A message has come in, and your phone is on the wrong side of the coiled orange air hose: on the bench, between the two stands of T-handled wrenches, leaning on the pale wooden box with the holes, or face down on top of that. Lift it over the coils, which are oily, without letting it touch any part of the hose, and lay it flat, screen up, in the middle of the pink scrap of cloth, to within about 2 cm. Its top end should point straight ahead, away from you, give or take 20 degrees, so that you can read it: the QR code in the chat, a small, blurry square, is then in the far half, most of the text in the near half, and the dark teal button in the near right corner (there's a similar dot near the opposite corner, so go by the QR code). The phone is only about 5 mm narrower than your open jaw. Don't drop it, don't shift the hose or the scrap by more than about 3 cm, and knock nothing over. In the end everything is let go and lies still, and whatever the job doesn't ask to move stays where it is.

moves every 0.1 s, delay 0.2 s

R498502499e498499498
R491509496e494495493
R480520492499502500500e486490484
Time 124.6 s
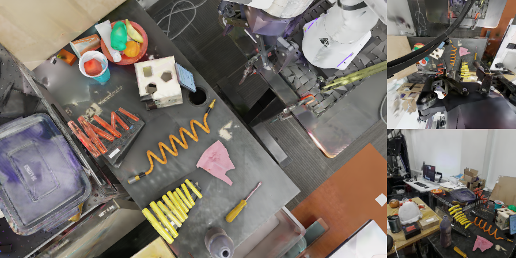C581 R524642307487599492565503424084e634581377

R467534489499504499500e476484474
R455549487498506499500e464479463
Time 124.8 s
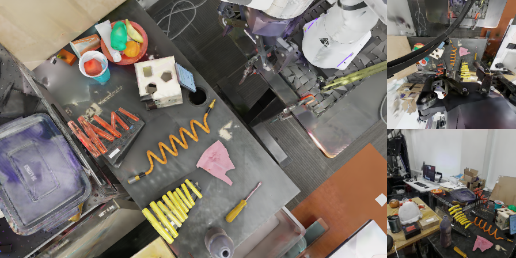C581 R522643306486599492565503424084e633580376

R447564487498507498500e452476454
R441578490498509497500e440476448
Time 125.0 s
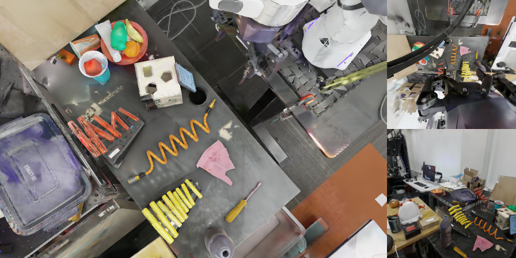C581 R517648305486599492563503422084e629578373

R439590495498510497500e429480445
R439601503498511497500e418485444
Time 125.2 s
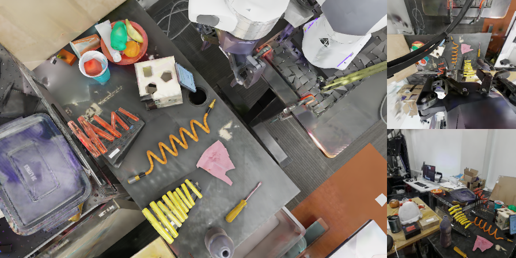C581 R510658303486599491559501420084e622575367

R442610511498511497500e410493447
R449617521498512498500e404503452
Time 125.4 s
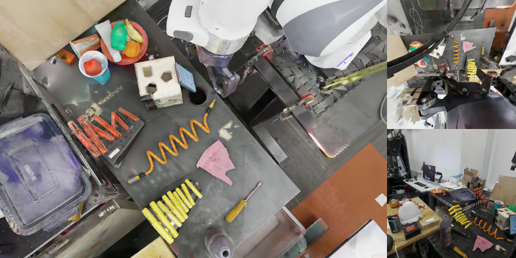C581 R501672304487599491554500416084e613572360

R457620530498513498500e400512459
R468621537498514499500e400522467
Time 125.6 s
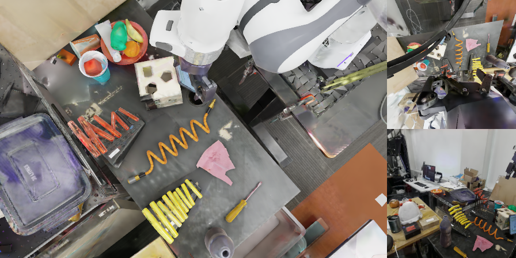C581 R494689306487599491549499413084e600572353

R480618543499515499500e403530476
R490612548500515500500e408537484
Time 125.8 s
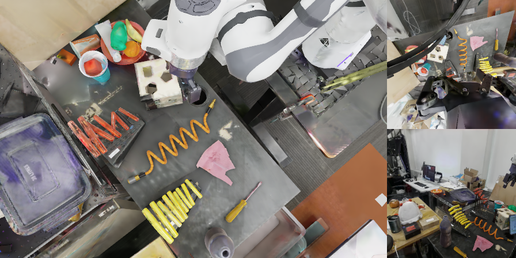C581 R489707312488599491542497409084e586574348

R500603548501514500500e416541492
R508591544501512500500e426543498
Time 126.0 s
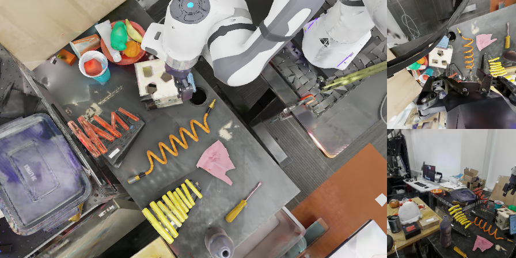C581 R487724320487599493534498406084e573578344

R513578539501511500500e437542502
R514563533501509501500e449538504
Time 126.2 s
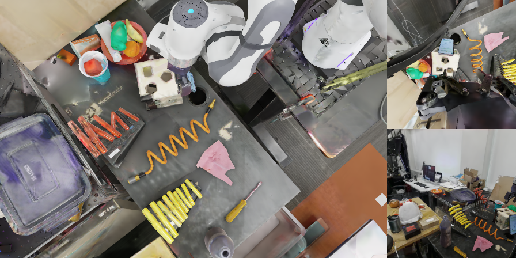C581 R489739328487599495528499404084e562584343

R513548525501507501500e462531505
R509531516500505501500e475522505
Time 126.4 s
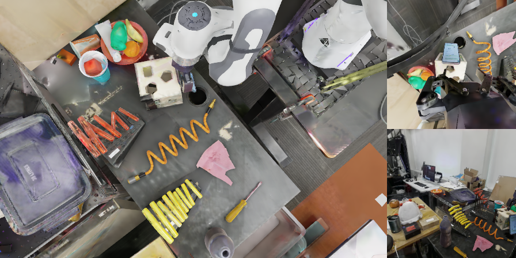C581 R491749334488599497523500403084e553590344

R503515507499503501500e487512504
R499504501
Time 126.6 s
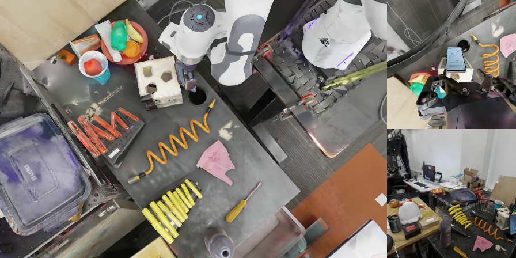C581 R494757338488599498520501402084e547595344

R496498498
R495497498
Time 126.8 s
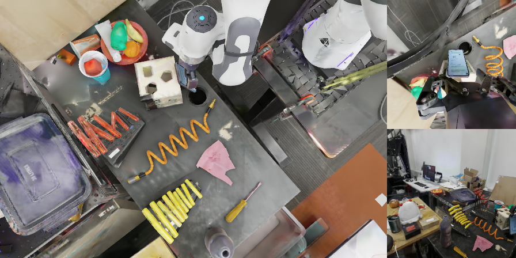C581 R495758338488599498518500402084e546595344

R495497499
R495497500
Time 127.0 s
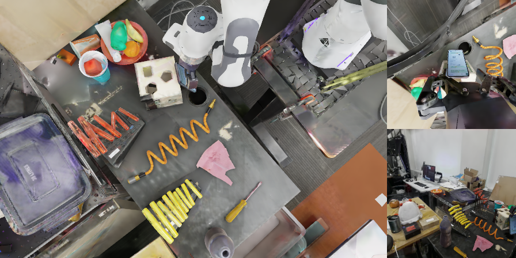C581 R495758338488599498518500402084e546596345

R496497500
R497498500
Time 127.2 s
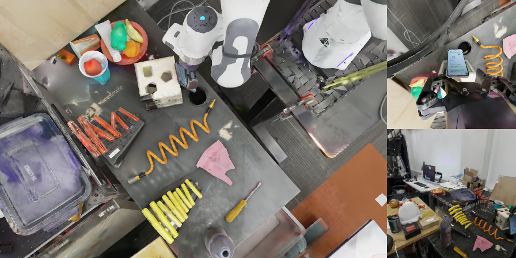C581 R494758338487599497518500402084e546596345

R499498500
hold
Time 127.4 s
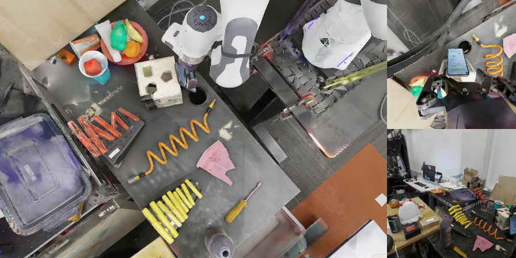C581 R494757338487599497518500402084e546596345

hold
hold
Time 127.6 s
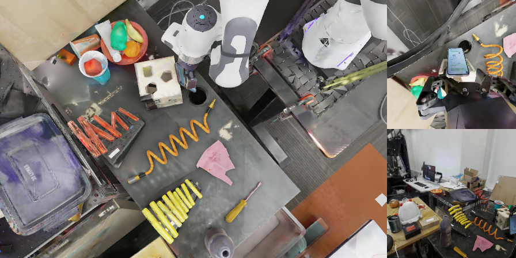C581 R493757338487599497519500402084e546596345

R498504502500500501500
R495510505
R495515505
R496520504
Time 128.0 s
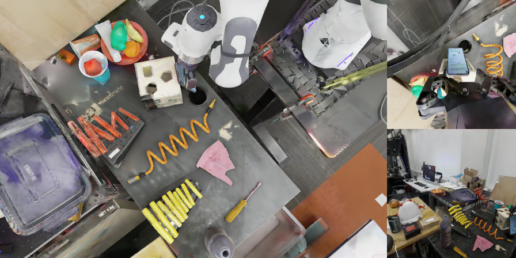C581 R493757338486599497518500402084e546596346

R496524501
R496525499
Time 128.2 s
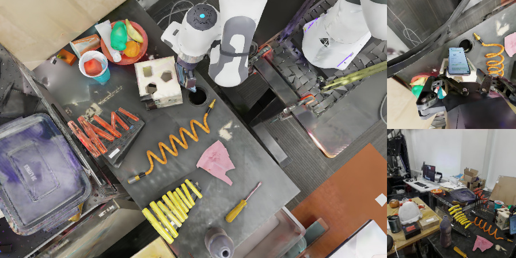C581 R492758339486599497518500402084e545597346

R495526498
R495525498
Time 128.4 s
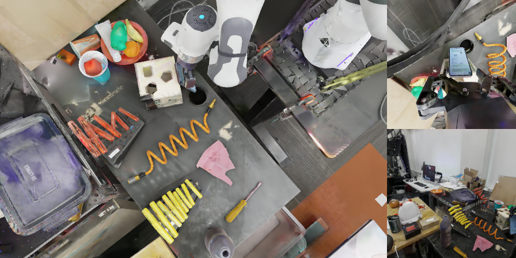C581 R492761339486599497518500402084e543599346

R495522499
R496519499
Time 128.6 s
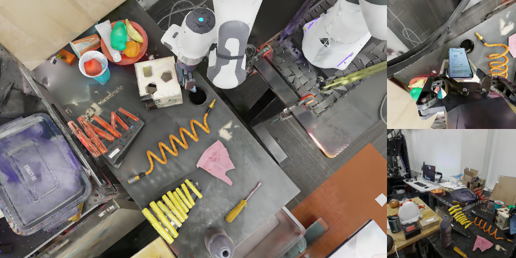C581 R492764339486599497518500402084e541602346

R497515500
R497512500
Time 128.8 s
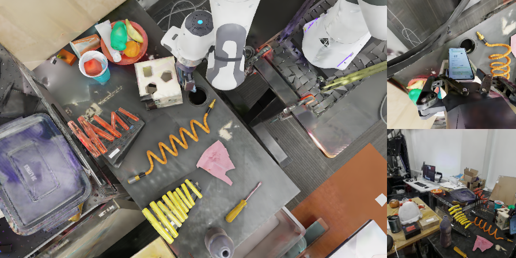C581 R492766339486599497518500402084e540603346

R498509500
R498508500
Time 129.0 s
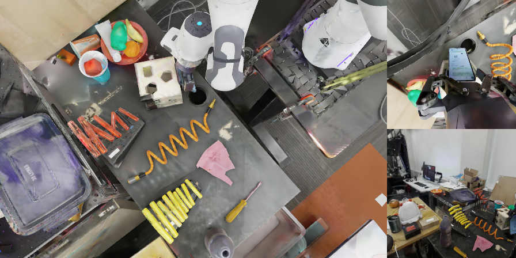C581 R491767339486599497518500402084e539604346

R499507499
R499507499
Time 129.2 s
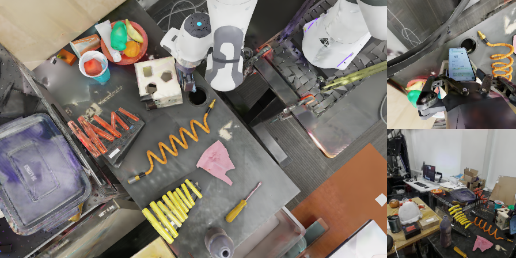C581 R491767339486599497518500402084e538605346

R499506500500499500477
R499505500500499500477
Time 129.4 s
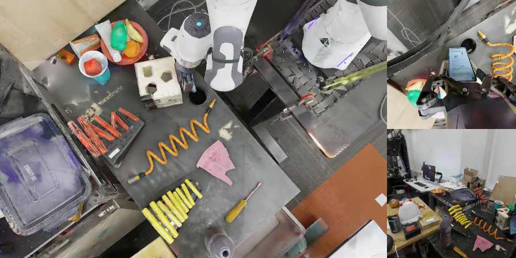C581 R491768339486599497518500402084e538605346

R499503500500499500480
R500502500500499500483
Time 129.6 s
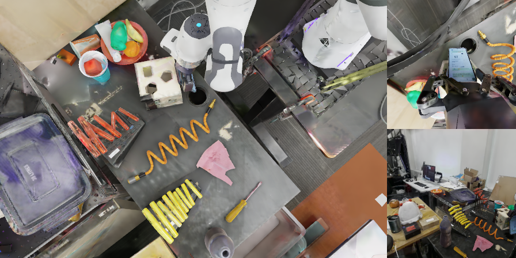C581 R491768339486599497518500402079e538605346

R500502500500500500483
R500502500500500500483
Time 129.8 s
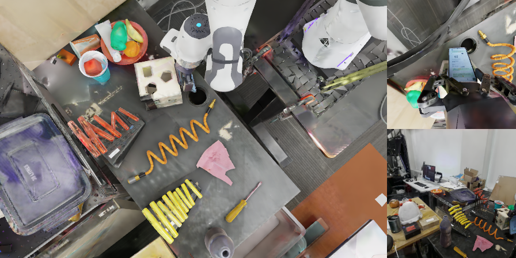C581 R491768339486599497519500402079e538606346

R500502500
R500502500
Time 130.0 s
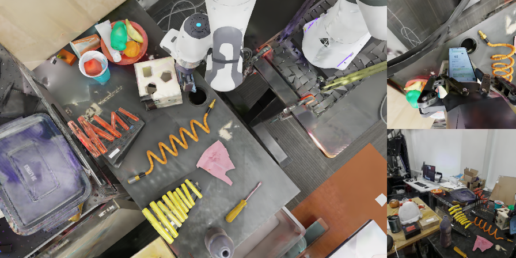C581 R491768338486599497519500402079e538606346

R501502500
R501502500
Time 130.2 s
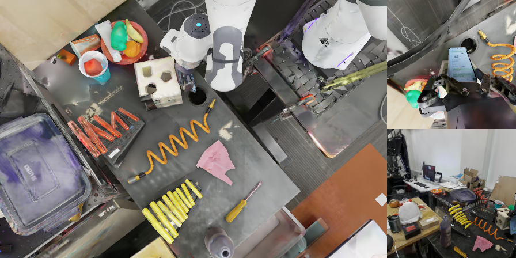C581 R491768338486599497519500402079e538606346

R503493501501502498490
R506485501501504496490
R510472499501509494490
R514460498501514491490
R515451493501520491490
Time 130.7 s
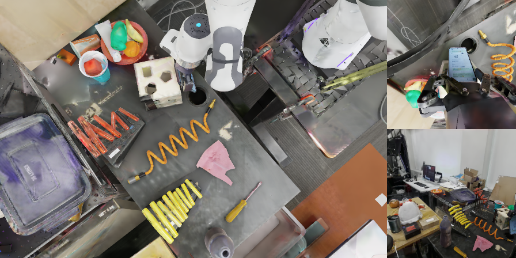C581 R491768339488599498516500401079e539605345

R515445487500525492490
R517446482499528494490
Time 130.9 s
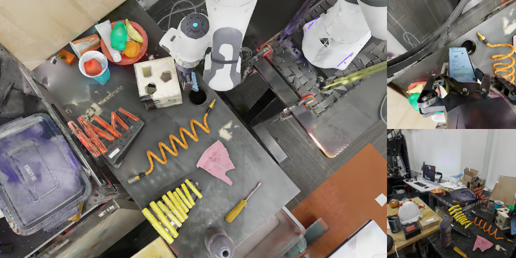C581 R492765339492600500508501400079e542601341

R521449480498529495490
R523455481498530495490
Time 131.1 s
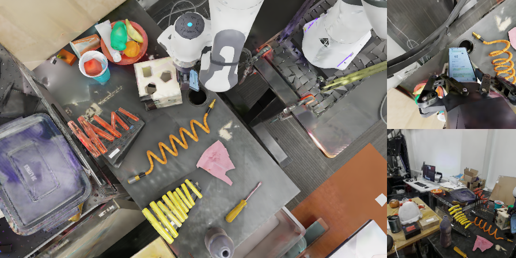C581 R492759337495600501496501400079e547597337

R523459482498531495490
R522462482497531496490
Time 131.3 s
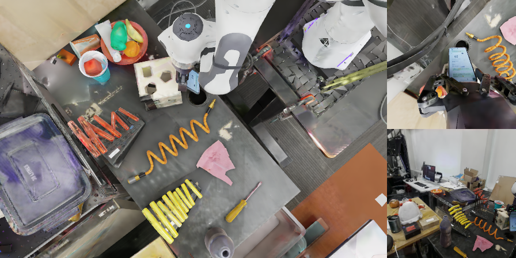C581 R494755335497600502482502402079e551594334

R521464481497531497490
R522466479496531498490
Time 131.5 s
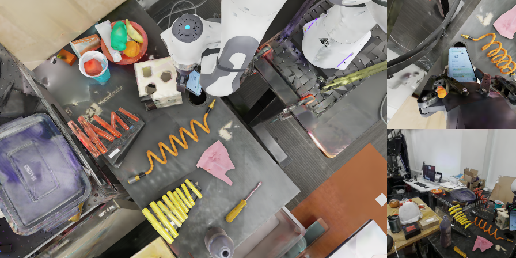C581 R495753334498600503472502404079e553592332

R522468478496532498490
R523470477496532498490
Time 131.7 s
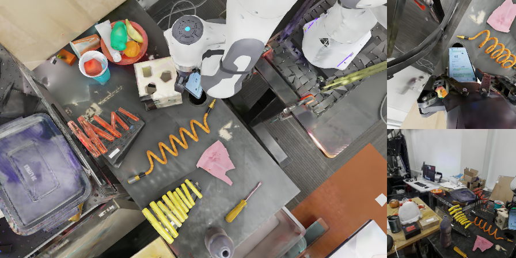C581 R496751332498600504459503409079e556590330

R523471477495532498490
R523472476495531499490
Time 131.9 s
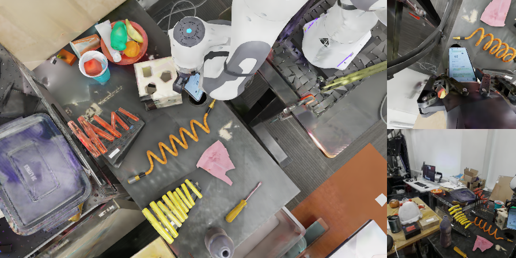C581 R497748330498600504447503415079e559589328

R523472476495531499490
R523473476495531498490
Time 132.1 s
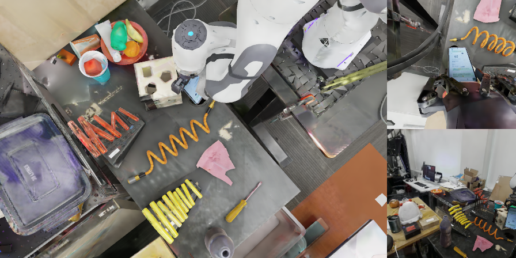C581 R498746328498600504433502426079e562588327

R524473476495531498490
R524474477494529498490
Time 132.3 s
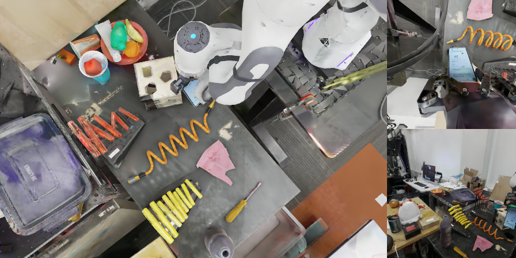C581 R499745326498600505426501433079e564587326

R523476478494527498490
R522479482494520497490
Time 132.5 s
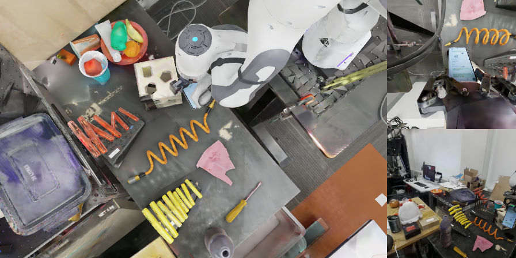C581 R500743323497600505416500446079e567585325

R520482486495513497490
R519485489495508497490
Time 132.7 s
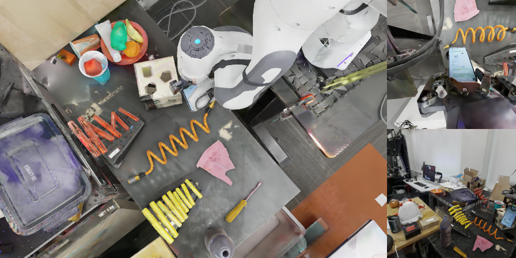C581 R500742322497600505412499453079e569585324

R518486491495505497490
R518487491495504496490
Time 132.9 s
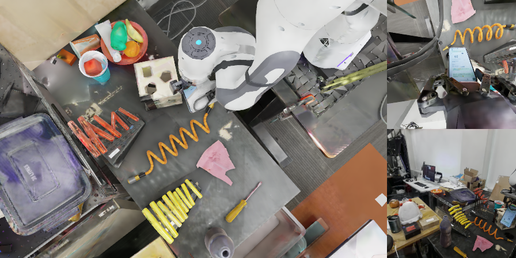C581 R501741322497600505410499456079e569584324

R517487491495504496490
R513487490495503498490
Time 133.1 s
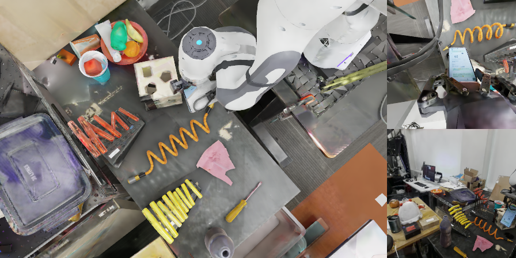C581 R502741322499600504410501457079e570584325

R508487489495502499490
R503489491496501500490
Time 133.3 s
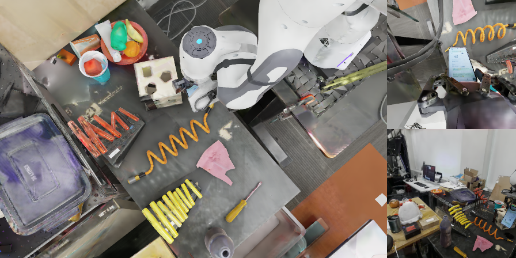C581 R504741322500600504409502458079e571583326

R499492494
R497496497
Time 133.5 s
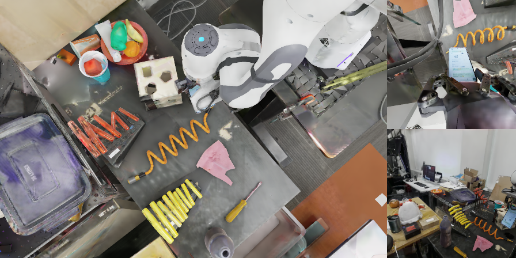C581 R505739320501600501409501459079e572582328

R497500499
R498503501
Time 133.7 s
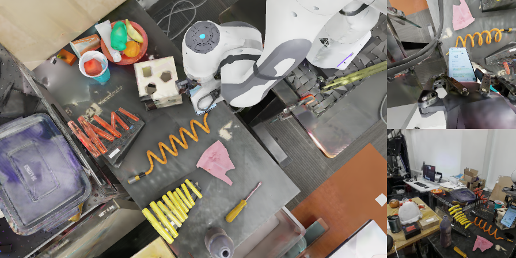C581 R505737319501600500409500459079e573581329

R498504501
R498504501
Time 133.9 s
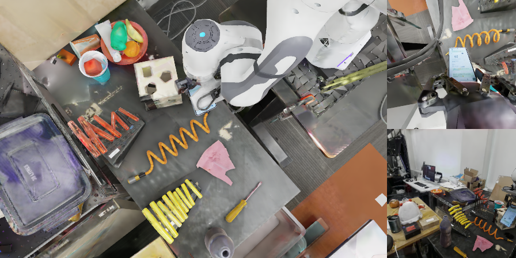C581 R505737319500600499409500459079e574581330

R498504501
R498504501
